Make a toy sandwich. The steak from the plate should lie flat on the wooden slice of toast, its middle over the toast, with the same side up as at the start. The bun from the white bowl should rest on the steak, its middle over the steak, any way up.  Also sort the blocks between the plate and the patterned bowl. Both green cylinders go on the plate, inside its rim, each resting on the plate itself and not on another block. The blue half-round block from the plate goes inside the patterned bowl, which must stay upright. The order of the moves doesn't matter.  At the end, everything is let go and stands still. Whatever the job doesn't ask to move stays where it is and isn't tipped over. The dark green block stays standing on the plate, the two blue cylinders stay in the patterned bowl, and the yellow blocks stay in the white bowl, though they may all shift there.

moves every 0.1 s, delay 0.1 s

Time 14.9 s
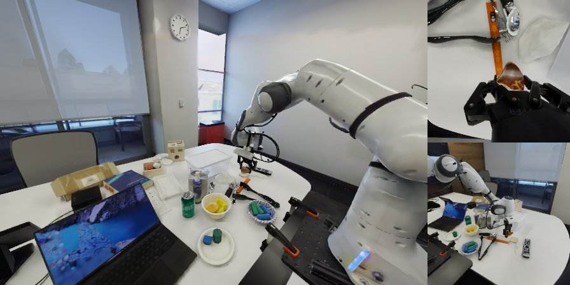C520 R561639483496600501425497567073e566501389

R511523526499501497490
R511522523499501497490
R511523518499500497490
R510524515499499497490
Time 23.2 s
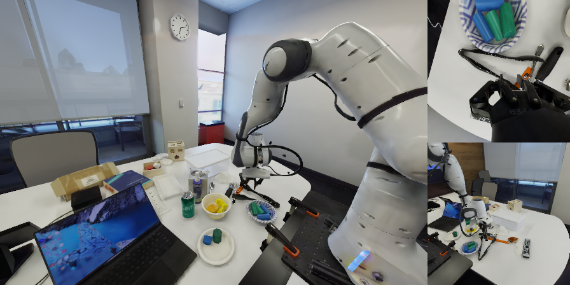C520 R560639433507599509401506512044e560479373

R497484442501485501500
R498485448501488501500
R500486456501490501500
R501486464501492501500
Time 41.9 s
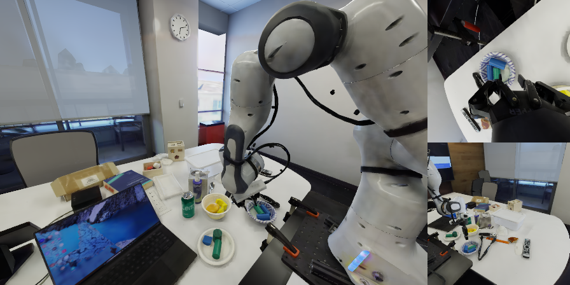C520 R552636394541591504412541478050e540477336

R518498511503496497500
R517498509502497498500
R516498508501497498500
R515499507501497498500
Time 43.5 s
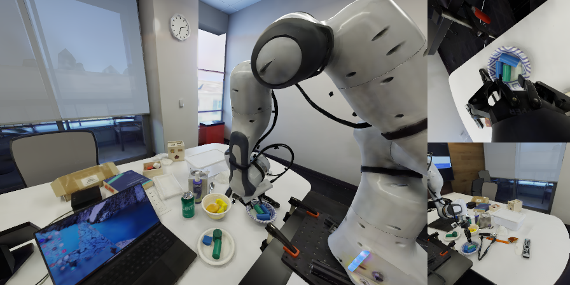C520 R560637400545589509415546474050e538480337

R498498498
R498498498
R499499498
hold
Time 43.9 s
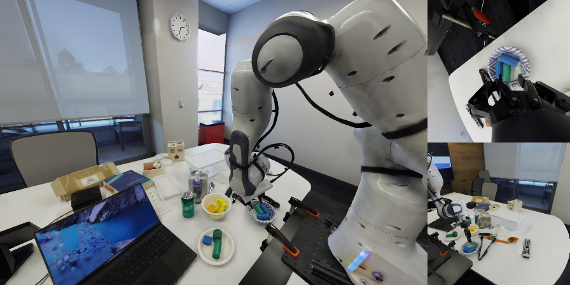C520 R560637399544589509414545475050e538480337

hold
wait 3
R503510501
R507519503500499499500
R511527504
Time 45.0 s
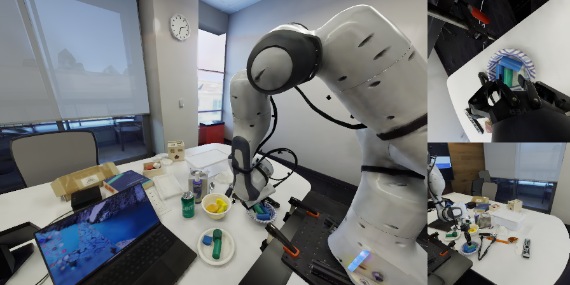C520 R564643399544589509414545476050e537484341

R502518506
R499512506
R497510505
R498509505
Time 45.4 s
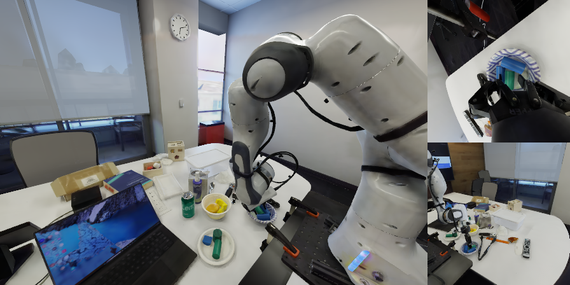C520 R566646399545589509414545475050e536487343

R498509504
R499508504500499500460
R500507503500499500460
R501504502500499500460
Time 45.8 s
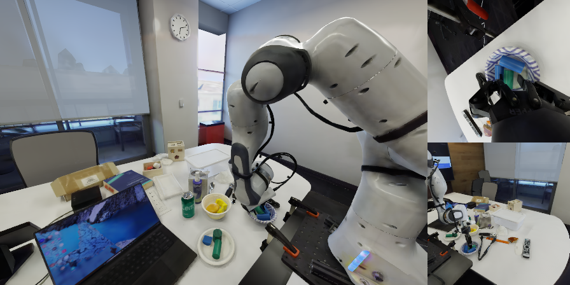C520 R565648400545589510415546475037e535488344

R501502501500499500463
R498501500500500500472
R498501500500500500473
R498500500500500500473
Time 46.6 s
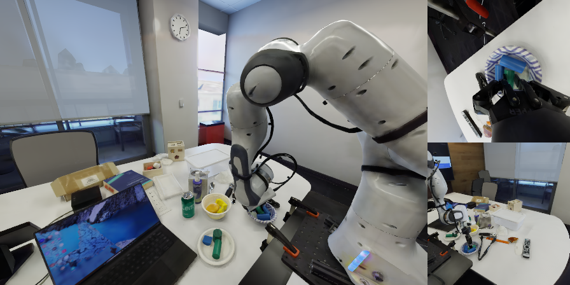C520 R566648400545589510415546475028e535489344

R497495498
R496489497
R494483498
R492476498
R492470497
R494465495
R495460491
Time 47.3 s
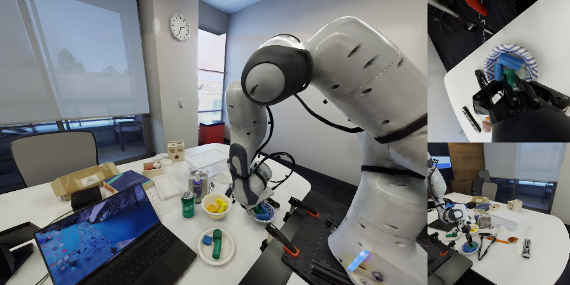C520 R563646401544589512415546474028e535488341

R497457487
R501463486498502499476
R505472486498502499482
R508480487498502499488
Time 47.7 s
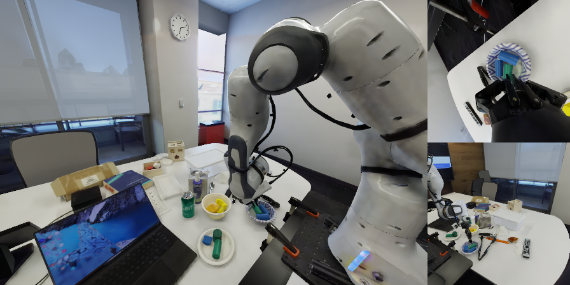C520 R559639401544589512415545474010e536483337

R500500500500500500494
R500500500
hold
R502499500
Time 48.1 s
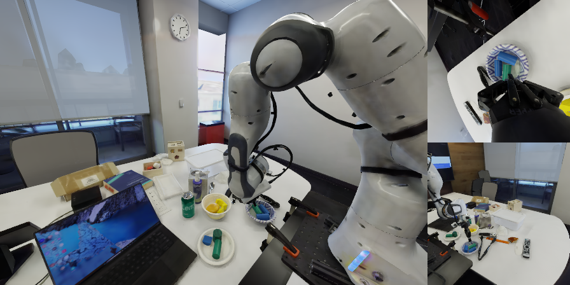C520 R558638401543589512415545473000e537481336

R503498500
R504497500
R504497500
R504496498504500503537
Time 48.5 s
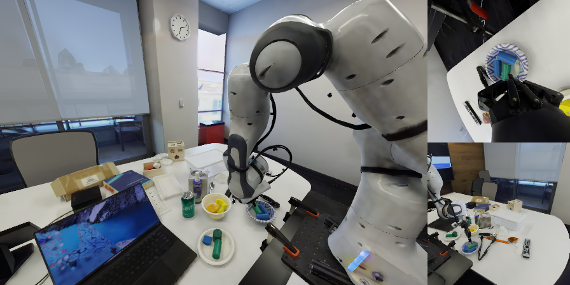C520 R558638401544589512415545473000e537482336

R504495497507499505537
R504494494510498507534
R505493490511498507525
R503494488508498505516
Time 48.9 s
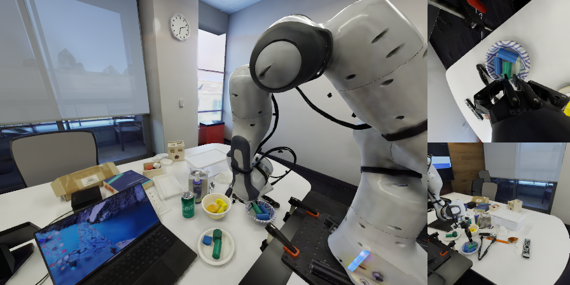C520 R558638402538590520413542475029e537482335

R502494489505499503508
R501495491503500501500
R501496494
R501496496
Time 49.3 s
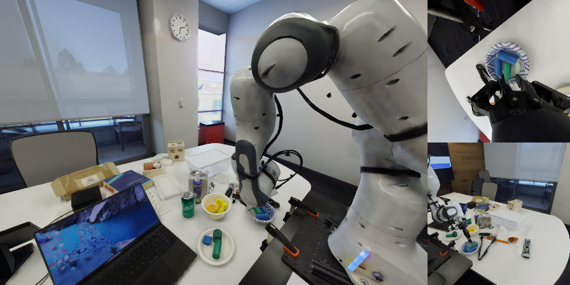C520 R558638400535590524412541475037e536482333

R502496496
R502496497
R502496498
R501496499
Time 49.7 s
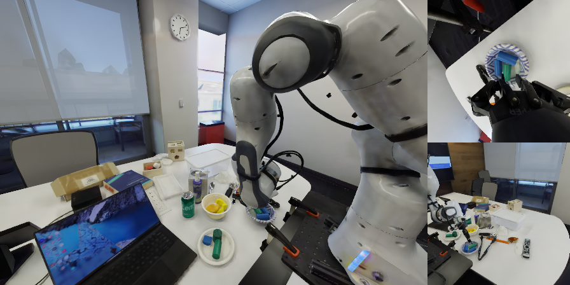C520 R559638400535590525412541476037e536482332

R500497500
R500498501
R499498500
hold
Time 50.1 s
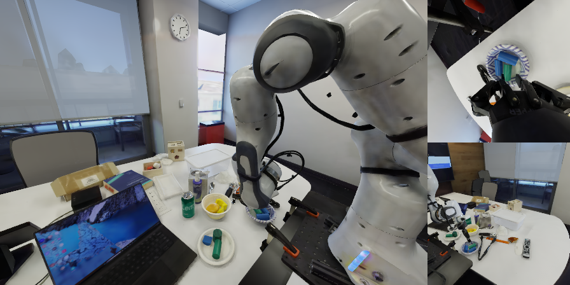C520 R559637400536590525412541476037e536482331

hold
hold
hold
hold
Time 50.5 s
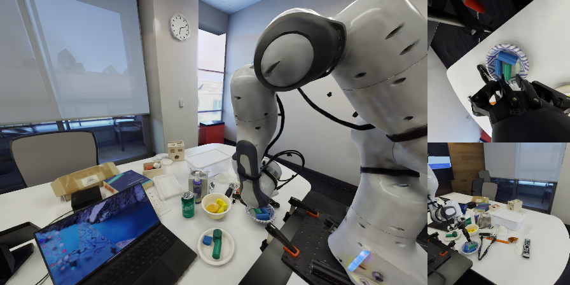C520 R559637400535590525412541476037e536481332

hold
R502511504
R503518508500501500500
R504520508
R505525510
R504527511
R504528510
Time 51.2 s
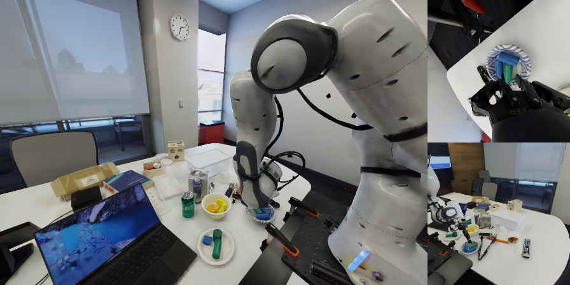C520 R561639400536590524411541478037e536483334

R503526509
R502524508
R501522507
R501521506
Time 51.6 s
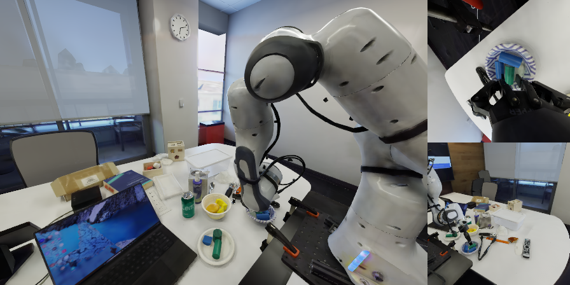C520 R562643402536590524412541478037e534487337

R501521506
R502521505
R501518505
R500516504
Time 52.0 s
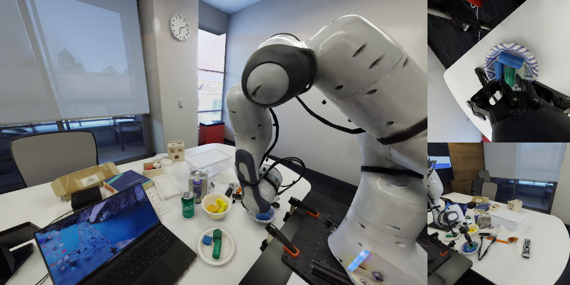C520 R563645402536590524412541478037e533489338

R498514504
R498513503
R498512503
R499511503
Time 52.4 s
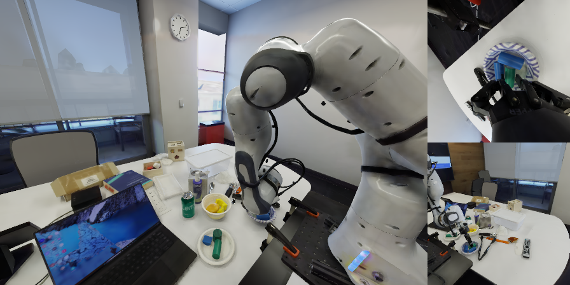C520 R563647402536590525412541478037e533491339

R500508503500500500463
R500504502500500500463
R499501501500500500467
R498500500500500500472
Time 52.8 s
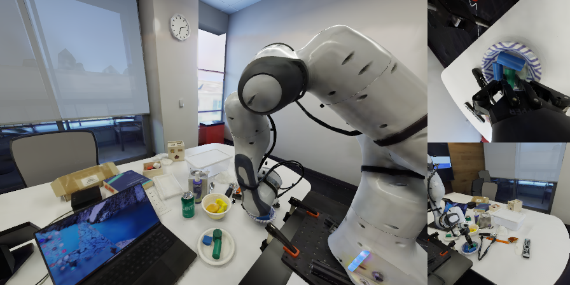C520 R563649403536590525412541478029e532493340

R498500500500500500472
R498500500500500500472
R498500500
R498500500
R498500500
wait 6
R499494498
R499488496
R499481496
R499475495
R500467494
R502462490
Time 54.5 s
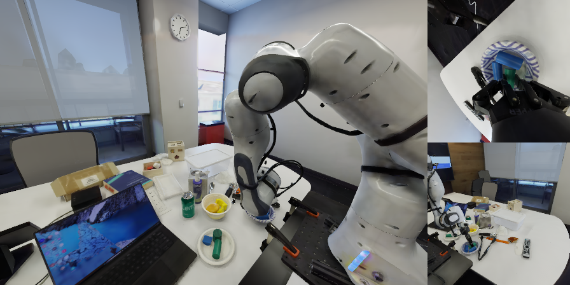C520 R561648404534590526411540477029e533492339

R502457487
R501455484
R504463484497500499490
R507473484497500499490
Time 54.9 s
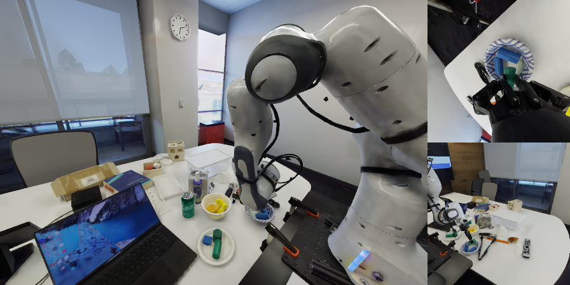C520 R558640404534590527411541478029e534486335

R511481486497501499490
R513486489497501498490
R513488491497501498490
R511488492
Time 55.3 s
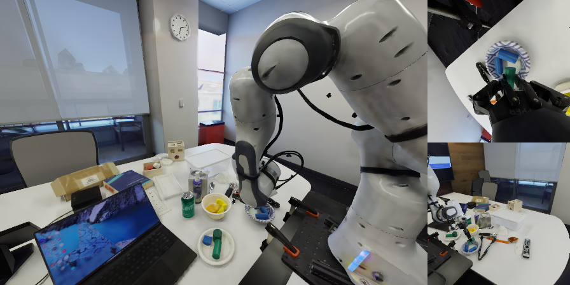C520 R559637402535590526411541477029e536481332

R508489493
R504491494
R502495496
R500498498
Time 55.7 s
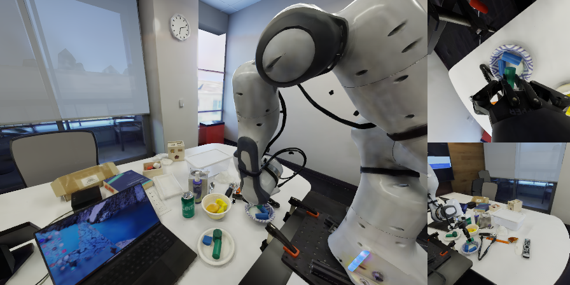C520 R561634400536590524412541477026e537479332

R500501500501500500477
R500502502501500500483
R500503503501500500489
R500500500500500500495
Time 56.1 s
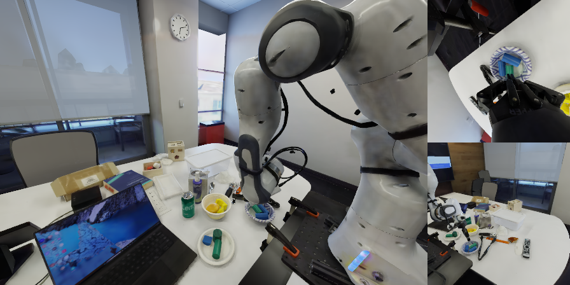C520 R561633399535591524412541477003e538478331

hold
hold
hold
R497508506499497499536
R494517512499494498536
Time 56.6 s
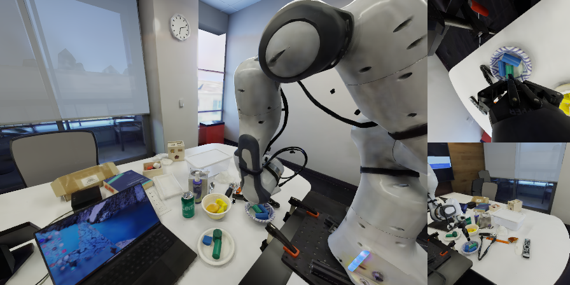C520 R561633399535591524412541477003e538478332

R493524516498492496533
R494532519498490495524
R499537518498492496516
R503538515499495497507
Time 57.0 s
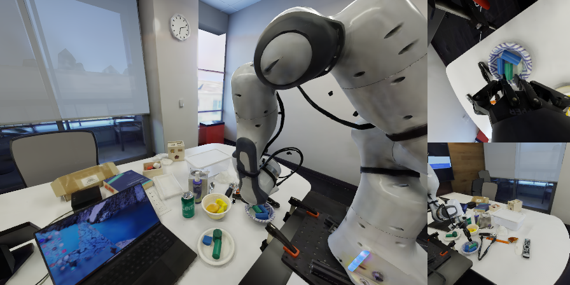C520 R559636402536590525414542471033e536481333

R504532512500497498500
R503529510500497500500
R502526508
R501523506
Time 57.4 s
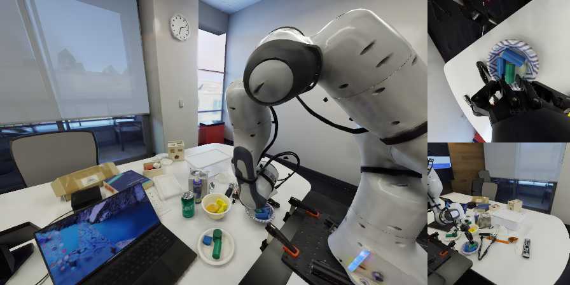C520 R562643404538589525416544469037e533488336

R500519505
R498515505
R496513504
R496512503
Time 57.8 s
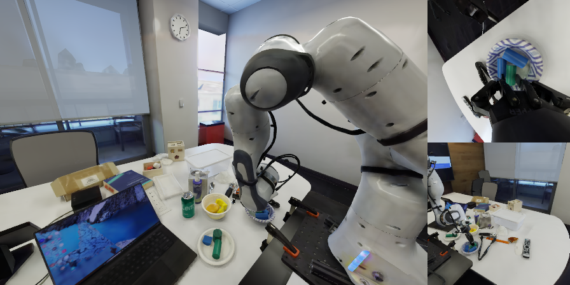C520 R562645405538589525416545469037e533490338

R494511501499492504500
R492510499499486507500
R493508497498482509500
R496505494497481510500
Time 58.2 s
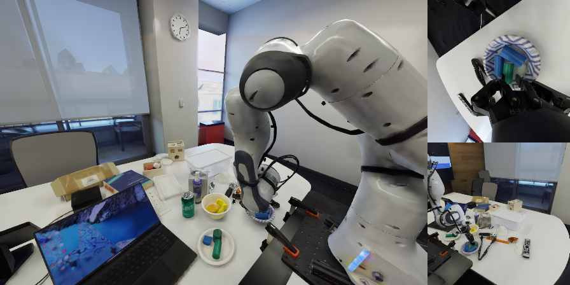C520 R560646406532590528417541462037e533491341

R496503492496481510500
R492502490494480510500
R491501491495486508500
R490501491496492506500
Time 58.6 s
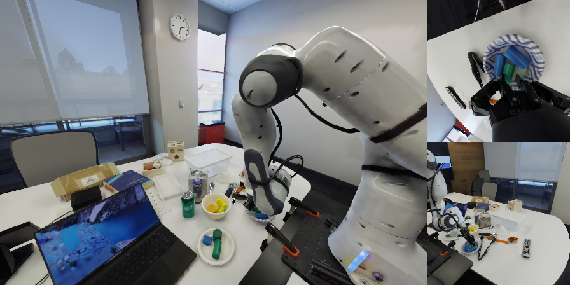C520 R561647406520593531423534446037e536491348

R490500492497496504500
R490500492498497503500
R491501492498498503500
R493501492498498502500
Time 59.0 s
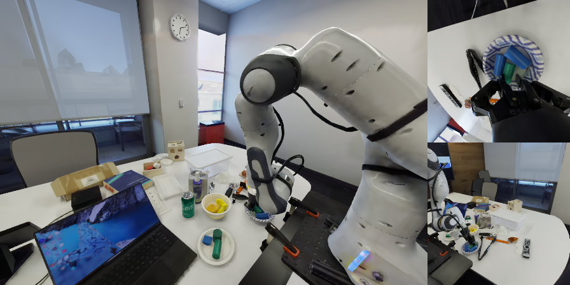C520 R559647405516594530425531442037e538490352

R495501493
R497500496
R499500498
hold
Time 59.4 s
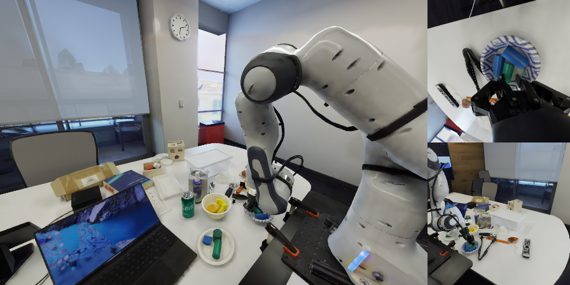C520 R558647404514595529425529440037e538490352

R502500499
R502500499
R502500499
R502500499
R502500499
R502500499
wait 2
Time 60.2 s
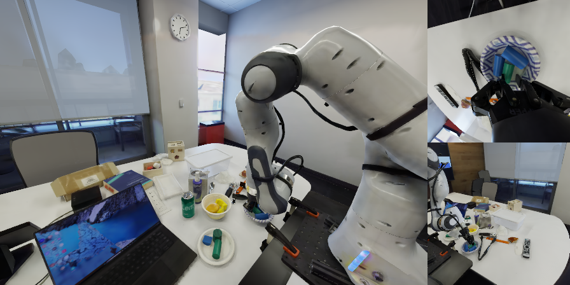C520 R558647403514595528425529440037e538489353

hold
R500500502
R500500503
R500500503
R500500503
R500500503
R500500503
R500499503502506495500
R501498503503510490500
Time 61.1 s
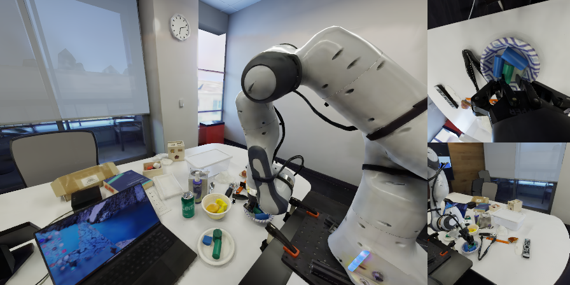C520 R558647403515595528425529440037e538489352

R500499503504515485500
R496500501505517483500
R495503501505513487500
R498506504504509492500
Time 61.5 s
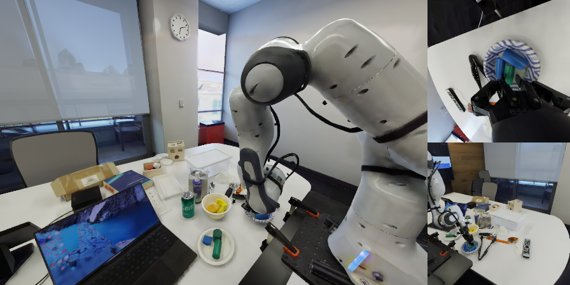C520 R558646402532591527424541451037e534489341

R504510508504505496500
R510512511503504498500
R509511512503504499500
R506511510502504499500
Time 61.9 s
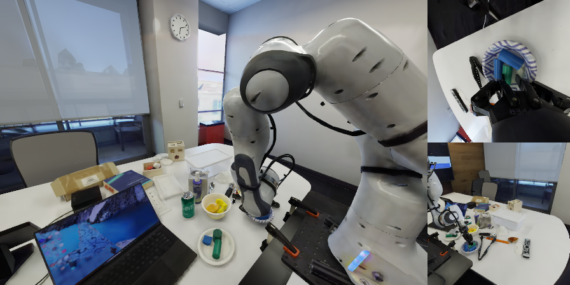C520 R559647402535590527424544452037e532491336

R502509508502503500500
R500507507502503500500
R499506505502503500500
R499506504502503501500
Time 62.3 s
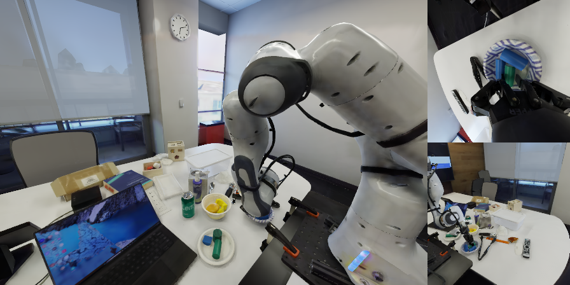C520 R560648403536589527424545453037e531493337

R500505504502503500464
R500505503502502500464
R500504502501501500467
R500504501501501500472
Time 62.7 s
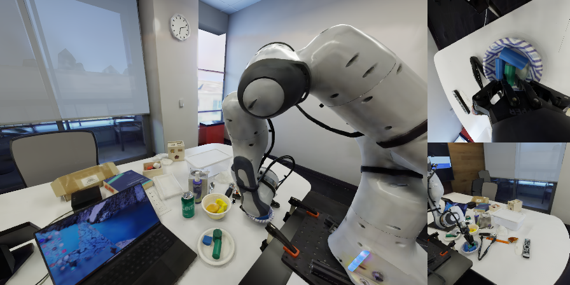C520 R560649404536589528423545455029e531494337

R500504501501500500472
R500504501500500500472
R500504501
R500504501
R500504501
R500504501
R500504501
R500504501
R500504501
R500504501
R500504501
R500504501
R500504501
R500504501
R500501501
R500498501
R498497500501496502490
R497497499502491504490
R495496499503486508490
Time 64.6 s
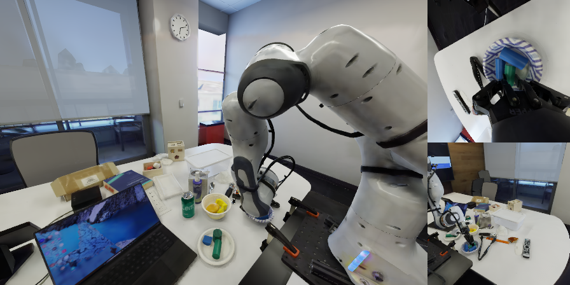C520 R560648405535589528423545455029e531494337

R496496496502482511490
R497496493499481513490
R497495492497481515490
R498497492496486512490
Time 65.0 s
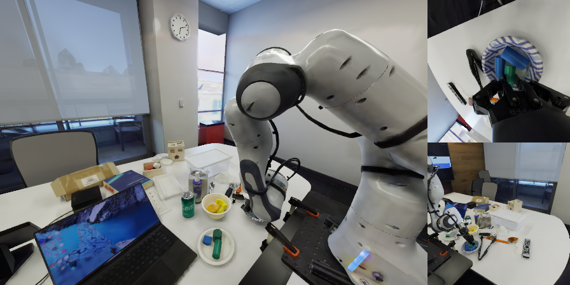C520 R558648405521591536425539446029e532495341

R499498493496491507490
R499499493496495503514
R498501494497497501507
R498503495497498501507
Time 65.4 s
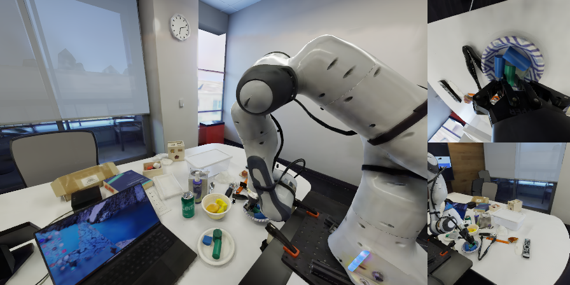C520 R558648405512592536426533441032e534495349

R498505496
R498506498
R498508499
R498507498
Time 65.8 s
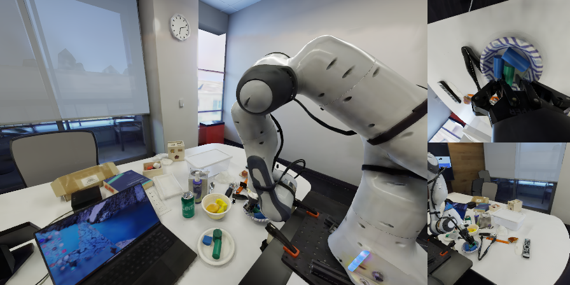C520 R558648405512593536426532441035e534495350

R498507498
R498507498
R498507498
R499507498498498500465
R499507498498498500465
R498507498498498500468
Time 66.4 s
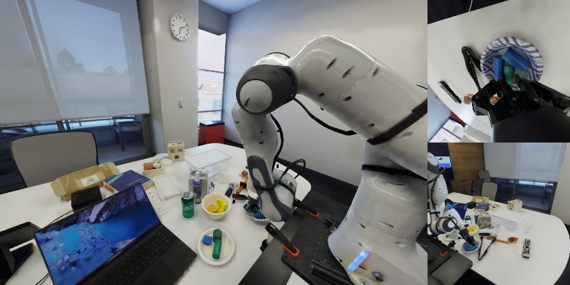C520 R558648405512593536425532442031e535495350

R496508496498498500472
R496508496498498500472
R496508496498498500472
R496508496498498500490
R496508496498498500490
R496508496498498500490
R496508496498498500490
R496508496498498500490
R496508496498498500490
R496508496498498500490
R496508496498498500490
R496508497498498500490
R496508496498498500490
R496508496498498500490
R496508496498498500490
R498504499498498500514
R500499501498498500507
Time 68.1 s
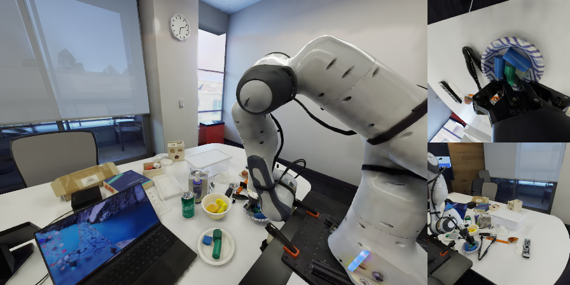C520 R558648405512593536425532442028e535495350

R499495499498498500508
R499491497498498500500
R498486494495498499500
R497481491493499498500
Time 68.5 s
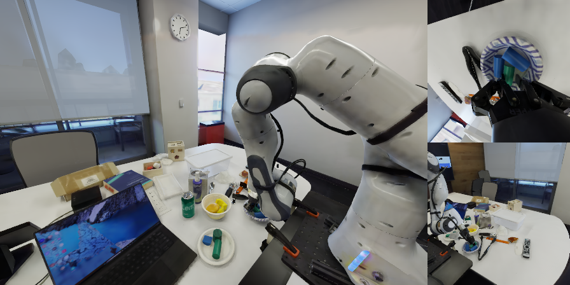C520 R558648406512593536425532442036e535494350

R496479494486501496500
R494478498480502494500
R493478504475504493500
R490478508473504494500
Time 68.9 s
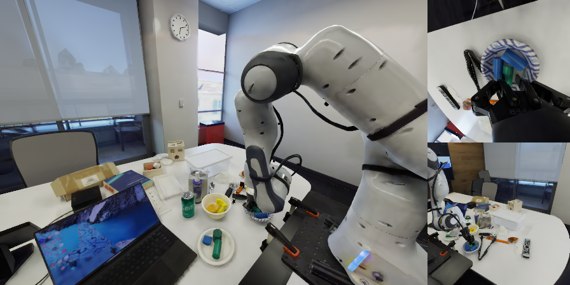C520 R558647405521595521424530442036e541486354

R491481507480502497500
R492483507482501497500
R494488503483500496500
R493492499482499495500
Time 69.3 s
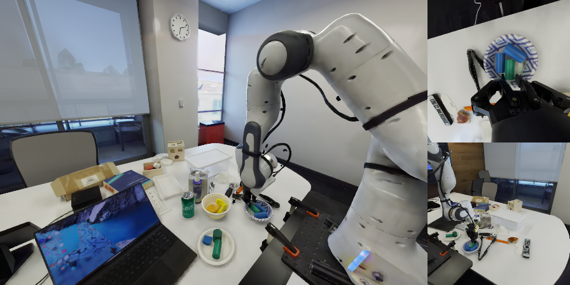C520 R557643408525597503422523442036e552478363

R491493502480499495500
R493493505479500494500
R494494506483500496500
R495496505489499498500
